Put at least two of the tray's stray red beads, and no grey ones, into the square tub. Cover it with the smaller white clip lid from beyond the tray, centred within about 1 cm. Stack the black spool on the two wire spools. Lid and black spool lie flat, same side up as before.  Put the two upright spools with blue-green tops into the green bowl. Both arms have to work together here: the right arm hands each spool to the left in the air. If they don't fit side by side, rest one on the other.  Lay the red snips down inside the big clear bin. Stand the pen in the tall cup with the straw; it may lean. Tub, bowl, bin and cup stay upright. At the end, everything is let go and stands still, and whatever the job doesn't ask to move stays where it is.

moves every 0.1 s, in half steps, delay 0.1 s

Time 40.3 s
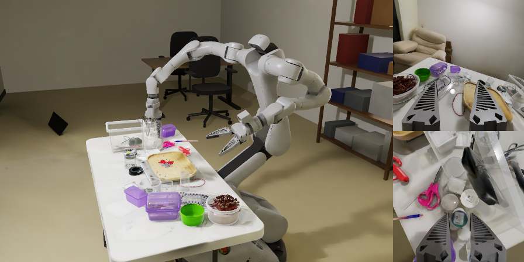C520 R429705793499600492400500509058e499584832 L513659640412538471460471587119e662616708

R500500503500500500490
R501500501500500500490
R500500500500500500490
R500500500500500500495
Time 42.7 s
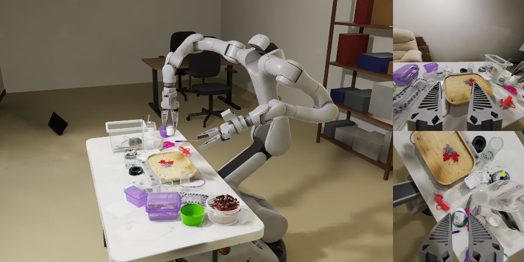C520 R457680758499600491402501518049e495575828 L497665668410543501496489599095e658630676

R510504429 L483508526496512499500
R516510435504502499500 L485508527494510497494
R516508435 L485508527494510497500
R515506436503500500500e468478438 L483506523494510497500
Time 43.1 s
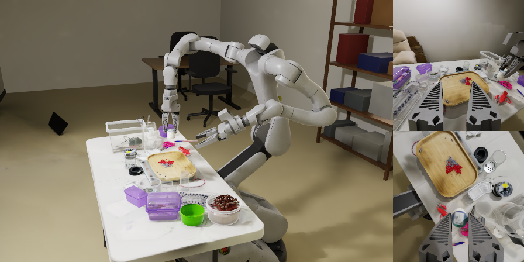C520 R459680743499600491402501520049e487573817 L494666673411545507503491600087e654634671

R515506433501502501500e472472437 L483506523494510497500
R505496424 L483506523494512497500
R505496426500500503500 L485506521496512499500
R510500426500502500500 L485506524496510499495
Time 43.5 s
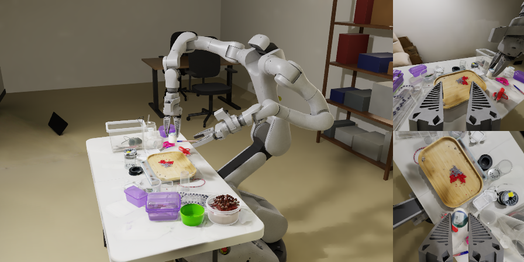C520 R462681730498600492402500522049e482570804 L491667678412546512511495599087e649638666

R512504425 L483506526494510497495
R512504428500502500500e488480427 L485506521494510497500
R513504426e490478427 L485506519494510497495
R507498424500502503500 L485508521494512497495
